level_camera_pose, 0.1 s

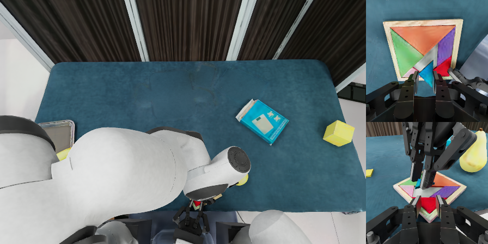R 39 840 30, 28 42 86, 95 -1 -30, 27. L 43 817 81, -27 95 -13, 41 0 -91, 22. Camera 866, -1 91 40, 100 1 0
R510710257528542586595499470027 L511704270473595487541500409022

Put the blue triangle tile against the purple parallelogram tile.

R510717255528549583595498469027 L514706271474596487542499409000
